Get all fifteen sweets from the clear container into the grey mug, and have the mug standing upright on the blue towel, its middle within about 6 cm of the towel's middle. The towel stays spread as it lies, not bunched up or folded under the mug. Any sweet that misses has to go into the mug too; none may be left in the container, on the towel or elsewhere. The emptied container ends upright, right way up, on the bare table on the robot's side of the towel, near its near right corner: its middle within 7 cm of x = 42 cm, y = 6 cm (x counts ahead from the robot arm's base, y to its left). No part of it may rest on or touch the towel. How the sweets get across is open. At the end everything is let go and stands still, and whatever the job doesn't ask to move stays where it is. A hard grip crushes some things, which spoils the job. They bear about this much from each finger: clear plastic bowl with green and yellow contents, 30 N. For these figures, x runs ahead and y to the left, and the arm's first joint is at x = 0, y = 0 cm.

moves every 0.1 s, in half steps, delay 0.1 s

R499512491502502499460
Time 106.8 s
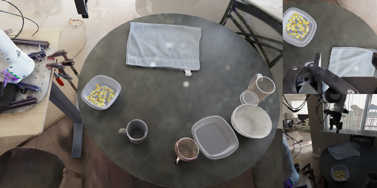C563 R453610389491599513494486599088e340529384

R497524483503504498460
R496554458510508497460
R493582437513512495460
R491612413521518492470
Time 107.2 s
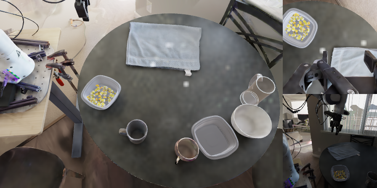C563 R453615386492599515497485599062e340529383

R488634400525520492479
R486646392527522491488
R488650391526522489500
R489650393526522489500
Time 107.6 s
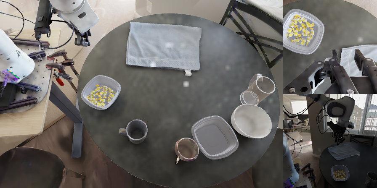C563 R450634371497596527507474596036e344529381

R491648394524522490500
R494648390524522490500
R496650386523522491500
R498654381523522491500
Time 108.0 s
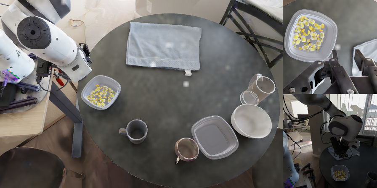C563 R447659353507591542518458589036e360531376

R502654376521522492500
R508644382519520493500
R510632390518516494500
R514600417516510495500
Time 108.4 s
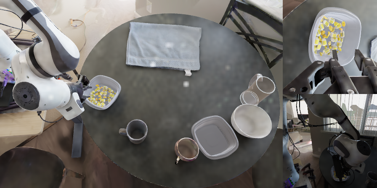C563 R444678339515586549526449582036e378537371

R518572439511506496500
R524538465509502495500
R526514485506500494500
R525498495504500495500
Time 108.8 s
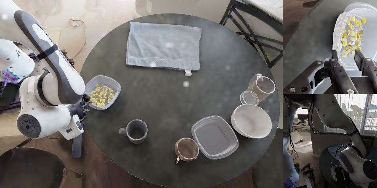C563 R443690330517584552529445578036e391546364

R521492497503500494500
R517492497504502495500
R515492498504502495500
R511494498
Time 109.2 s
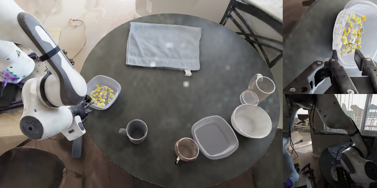C563 R445690330518583552529445578036e392547364

R505498497
hold
hold
hold
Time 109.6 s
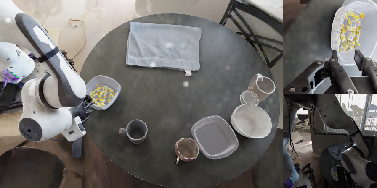C563 R446689330519582553528443577036e392547363

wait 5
R501506502
R502512503
R505530509
R508544514
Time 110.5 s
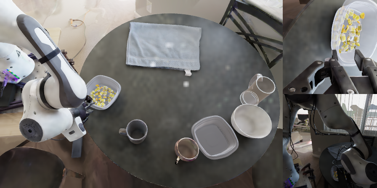C563 R446690330519582554528443577036e393547363

R509562520498498501500
R510576522
R510576522
R510572522
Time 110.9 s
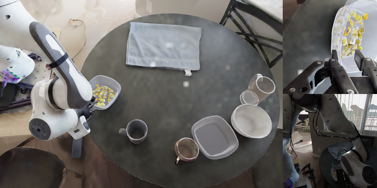C563 R448697335519581555528441576036e397551362

R510560517
R508548514
R505532504
R503520498
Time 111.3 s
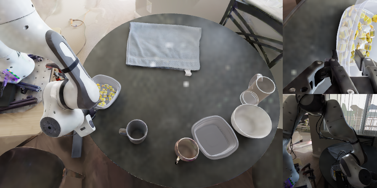C563 R449706339519581556527441576036e402556362

R502510492
R501506490493500500500
R499504491
R499504491
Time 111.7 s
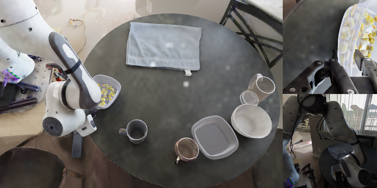C563 R450707339519581555527441576036e403557362

R499504494496500500479
R499504494496500500479
R497504495496500500482
R498502497498500501491
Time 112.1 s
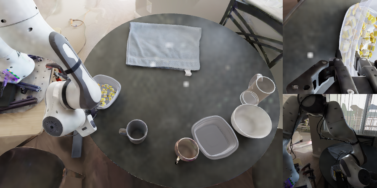C563 R450707339519582554527442577019e403557362

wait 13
R497494499
R497486499
R501466490495506499500
R502444480490510499500
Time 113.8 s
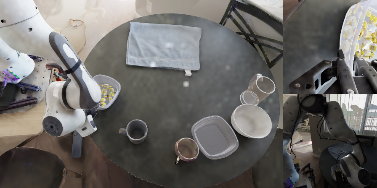C563 R450708338519582554527443578015e402556362

R510412462482522497500
R515386450476532495500
R519366438469542495500
R522356434466548494500
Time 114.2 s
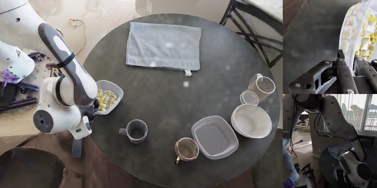C563 R452698325526589537538455581015e395549365

R523356436465550495500
R522360439464552498500
R519370441466550501500
R520380442467548503500
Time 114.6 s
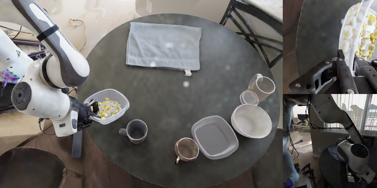C563 R456681311533594511557471577015e386541370

R517394446470546504500
R516408449472544507500
R515424450475542508500
R515434447476542510500
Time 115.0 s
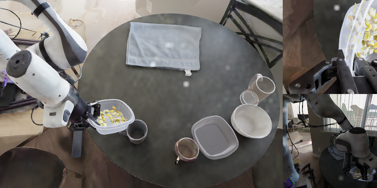C563 R460665299529594484575488565015e379536375

R515446438474546515500
R518454424472548519500
R523466417469548523500
R524474414470546527500
